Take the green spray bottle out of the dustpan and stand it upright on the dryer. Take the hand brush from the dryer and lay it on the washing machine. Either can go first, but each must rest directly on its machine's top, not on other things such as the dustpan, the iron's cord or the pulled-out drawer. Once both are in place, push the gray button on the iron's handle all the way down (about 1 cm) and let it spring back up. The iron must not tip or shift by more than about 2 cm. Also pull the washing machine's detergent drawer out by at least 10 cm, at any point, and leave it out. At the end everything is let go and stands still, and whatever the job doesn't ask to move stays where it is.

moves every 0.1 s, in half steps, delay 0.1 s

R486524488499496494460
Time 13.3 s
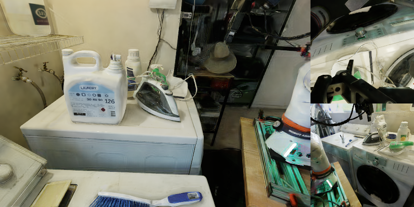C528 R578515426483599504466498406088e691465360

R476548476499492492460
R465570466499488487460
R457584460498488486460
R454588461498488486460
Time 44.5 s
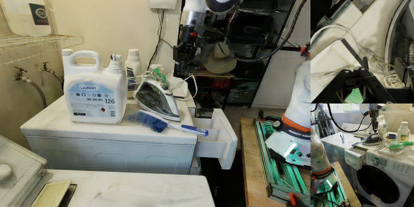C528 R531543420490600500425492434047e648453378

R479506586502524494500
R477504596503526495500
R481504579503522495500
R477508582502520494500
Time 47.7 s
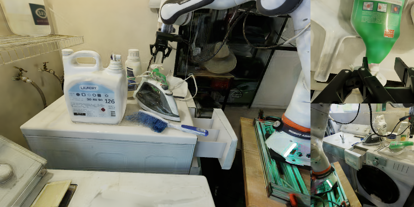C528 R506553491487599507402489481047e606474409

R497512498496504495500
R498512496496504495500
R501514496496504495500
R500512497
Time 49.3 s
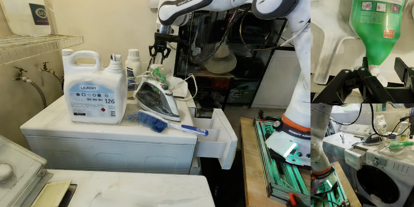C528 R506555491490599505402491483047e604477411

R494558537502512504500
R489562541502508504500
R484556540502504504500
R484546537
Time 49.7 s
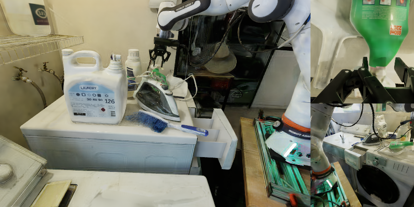C528 R506562495490599505401491488047e602479412

R482534536
R483526532
R482520529
R483520527
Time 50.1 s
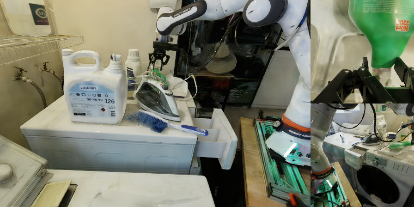C528 R505567497490599505401491489047e601482414

R486524527
R488526528
R489524526
R491520523
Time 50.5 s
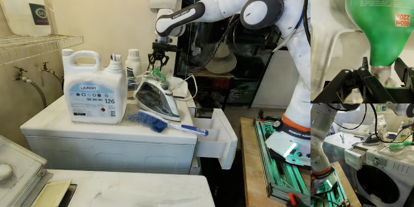C528 R504568499490599505401491490047e600484415

R492516519
R491510516
R490508515
R491506513
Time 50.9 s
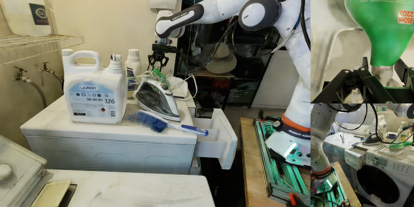C528 R504570500490599505401491490047e599486416

R491504513
R492504511
R493504507
R495502504
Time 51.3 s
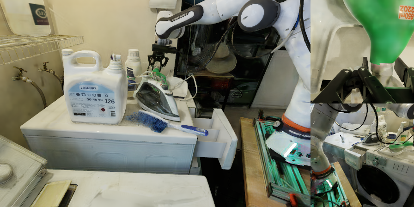C528 R504571502489599506401490489047e599486417

hold
hold
hold
hold
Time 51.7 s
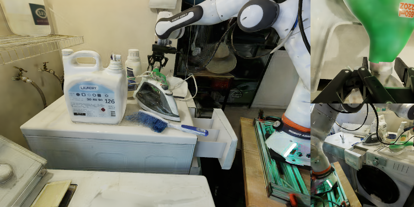C528 R503571502488599506401489488047e599487417

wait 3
R501500498500500500460
R501500498500500500460
R501500498500500500460
R502500497500500500464
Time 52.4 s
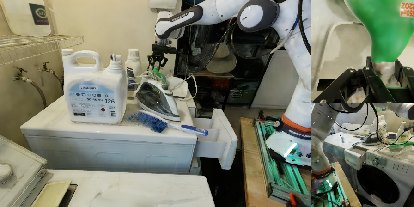C528 R503571502488599506401489488036e599487417

R502500497501500498465
R502500497501500498465
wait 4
R506456492
R508410486503502500490
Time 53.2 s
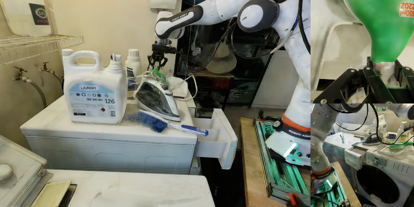C528 R503571502488599506401489488035e599486417

R520370478510502500490
R534338475516504499490
R555328470523508499490
R557372471517510497490
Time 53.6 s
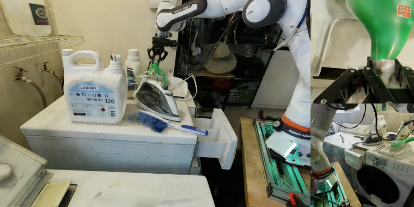C528 R503557501487598512402489486035e601481413

R567382467518512498490
R575384467524512500490
R581370468532512500490
R582356460535512502490
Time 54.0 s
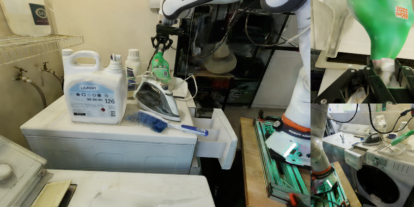C528 R509540498489597523401492487034e609471405

R582348450535512505490
R577350435539510508490
R572356426540510509490
R561370409541508507490
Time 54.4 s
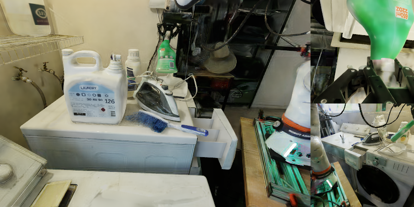C528 R518520492491590542401495489034e622461395

R552380395543508508490
R538400393538506509490
R532418398533506509490
R529428406530506506490
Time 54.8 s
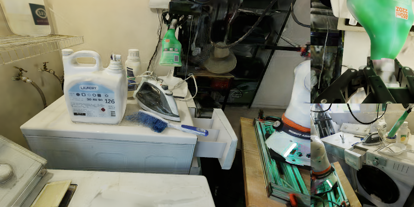C528 R522504478490580559401495489034e637455386

R525436415528506505490
R518440418528506505490
R514440417528506505490
R513450446521506505490
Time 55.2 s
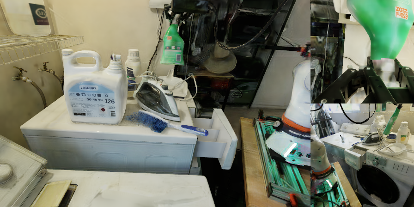C528 R523499463489572569401497488034e645453381

R513448446521506505490
R512444445524506504490
R510438434528506505490
R509446448523506506490
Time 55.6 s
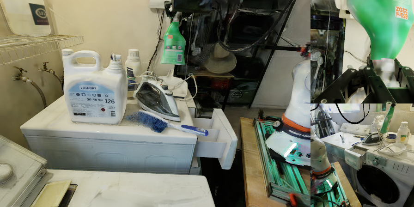C528 R523495452490566575401498488034e648453378

R508444442523506506490
R510442444524506507490
R508438440527506507490
R507444451521506508490
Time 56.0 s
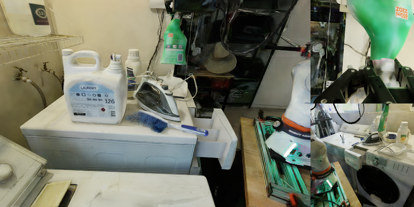C528 R522492441490559580401499488034e649453376

R508446457520506507490
R509448467519506508490
R508446474519506508490
R506448477517504507490
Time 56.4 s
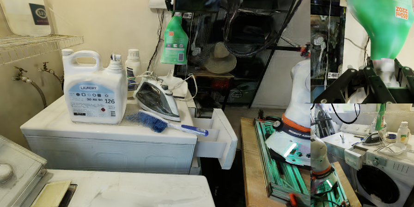C528 R522489432490553584401500488034e649453375

R505452482515504506490
R506454487513506506490
R507454490513506506490
R506454492511506508490
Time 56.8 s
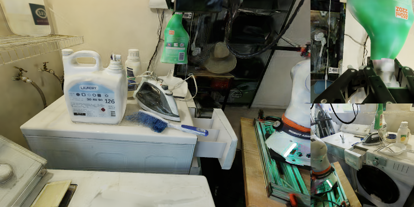C528 R522488428490549586401501488034e649453374

R503454492511504508490
R503454492511504508490
R502456497511506508490
R503458502510506507490
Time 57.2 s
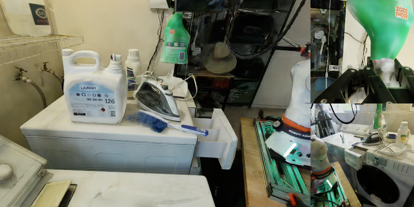C528 R522487425489547587401501487034e649453373

R503460507510506507490
R502460511507506507490
R502460511507504507490
R500462510507504507490
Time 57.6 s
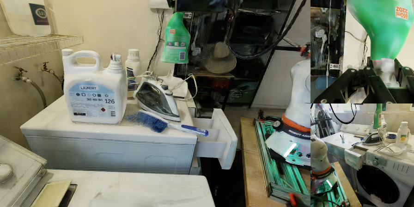C528 R523486425490546588401501488034e649453373

R500464510505504506490
R501472506504504505490
R500484503
R499494502
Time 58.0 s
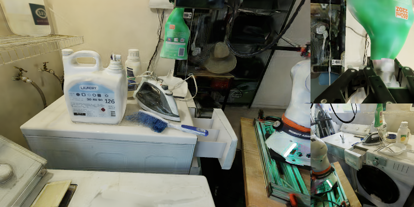C528 R523482426490543590401498490034e649453373

hold
R497504500
R497504500
R498514472500492497490
R496522443500486497490
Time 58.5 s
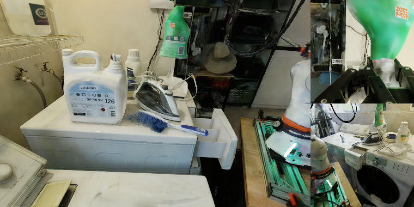C528 R523481426490543590401498490034e649453373

R496530419500480497490
R500530427500480497490
R503532422498478499490
R507534420497476500490
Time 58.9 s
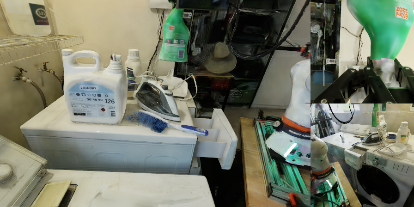C528 R521484416484542589401500483034e650453372

R507536413496474499490
R512532428496478499490
R511534425496478499490
R511536422496476499490
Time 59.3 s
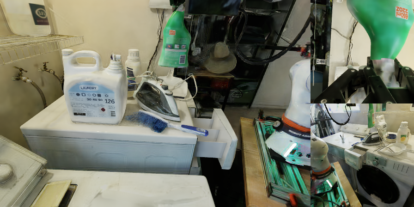C528 R520487404476541588404500473034e653453371

R510540412494474498490
R512536428494478498490
R513534426494478498490
R511534422494478498490
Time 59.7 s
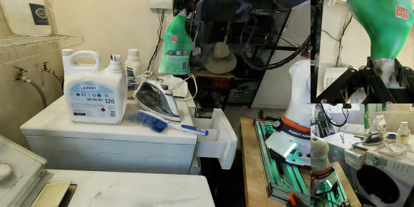C528 R519490392467541585407502463034e656453370

R509538414494476498490
R510534429493480500490
R511534425493478500490
R509534424494478498490
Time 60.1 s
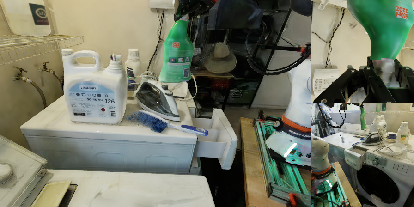C528 R519494380459542581411502454034e658453370

R509536414494476498490
R510530429494480498490
R511532425494478498490
R509534424494478498490
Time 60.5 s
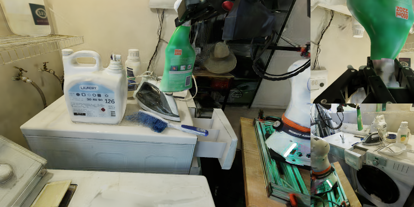C528 R519497369451542576417503445034e659454369

R509536414494476498490
R509530431494480498490
R509532428495480497490
R507534424495478497490
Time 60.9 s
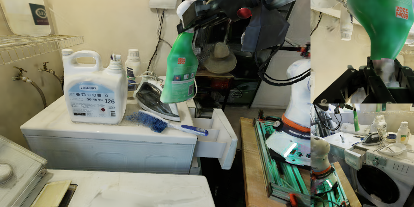C528 R519501357443542571423503436034e659454369

R504538415495476497490
R502534428495480497490
R501536425497480498490
R498538423497480498490
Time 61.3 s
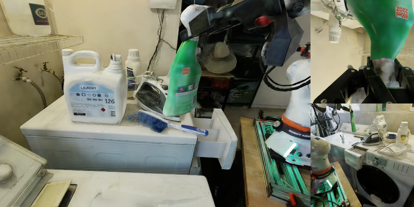C528 R519504346437543565430504429034e659454368

R496542414497476498490
R495536431496480499490
R493544434497480500490
R490554437497482500490
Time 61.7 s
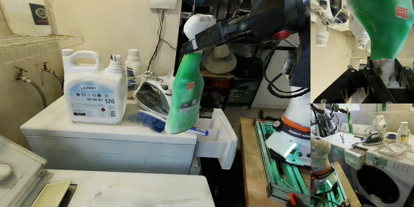C528 R519509334432544558437504422034e657454367

R488564430498480499490
R491558443498484499490
R489566449497484498490
R489572453496486499490
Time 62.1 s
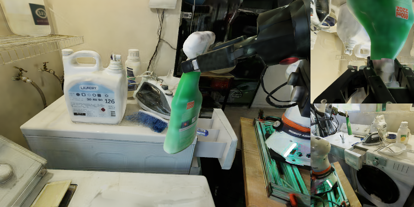C528 R517517325427544552444505418034e652454366

R486582454496484499490
R489572463497488500490
R490578466498488499490
R490582466498488499490
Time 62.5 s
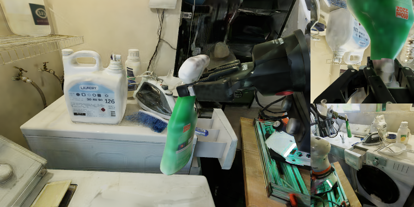C528 R515527319424544548449505414034e645454365

R488590465496488499490
R491576471496490499490
R494582477497492498490
R497582483497494498490
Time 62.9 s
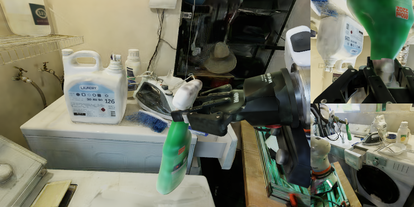C528 R513538315422544544453504412034e637456364

R499582484498494499490
R502578487
R506556492
R508546496
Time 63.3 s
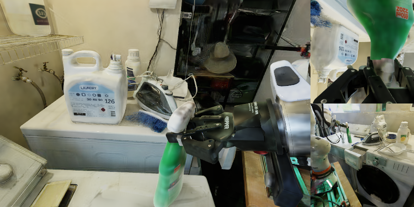C528 R511549312421545541456504410034e630457363

R510536500
R510530500
R510530502
R510524502
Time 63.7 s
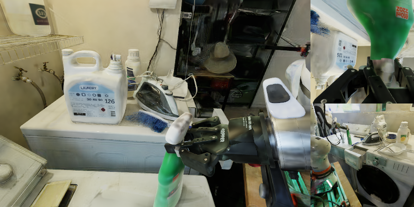C528 R511555312421546541456504410034e626459363

R510522502
R510518502
R510518502
R510520502
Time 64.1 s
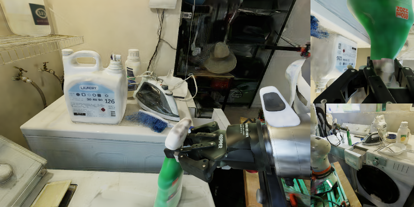C528 R511558312421546541456504410034e623460362

R512518504
R512518504
R511518505
R511518505
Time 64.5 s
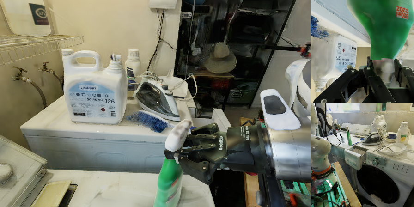C528 R511558311420545541456504410034e623460362

R511518505
R511518505
R511518505
R511518505
R510518507
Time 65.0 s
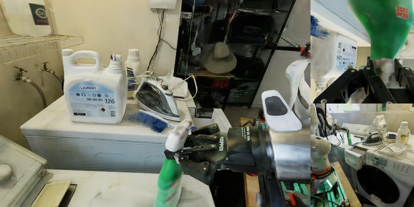C528 R511558311420544541456504410034e623460362

R508516506
R508516506
R507516505498500496514
R506514502498500496507
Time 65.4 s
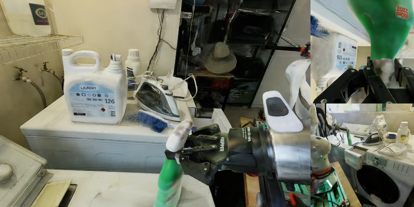C528 R511558311420543541456504410034e623460362

R506522499498500496516
R503530495498500496511
R499530492500498497522
R497532490500500497518
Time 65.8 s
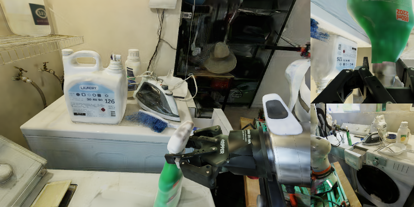C528 R512560311420544541456503410048e622460361

R506522487500500497530
R517512483500500497525
R541494470501500498516
R561482465501500498508
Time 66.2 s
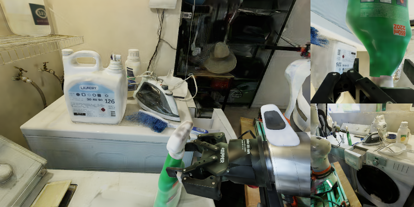C528 R513564310420545540456503410076e620462360

R570480466
R584442485
R589404506
R568408518
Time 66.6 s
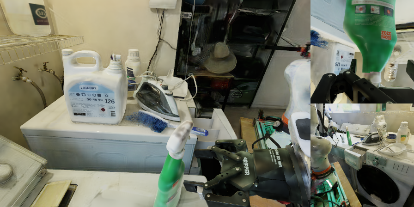C528 R521563304421546540456503410080e623461359

R549426520
R530458516
R518484513503496495500
R511496508503496492500
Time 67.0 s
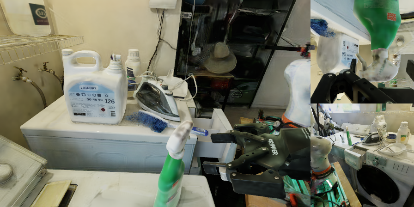C528 R527553305420543541455501411080e634457361

R508498506503496492500
R507494505502498494500
R504492505
R503492502
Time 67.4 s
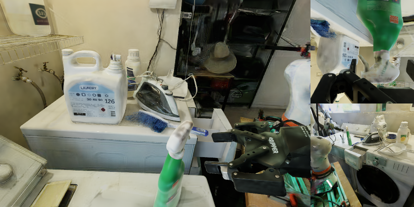C528 R528553306421545541456503410080e636456361

R503496500
hold
hold
hold
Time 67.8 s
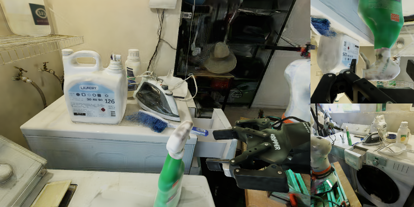C528 R529552306421545541456504410080e637456362

hold
hold
R505496528493502493460
R513492555489504485460
R516482582486504478460
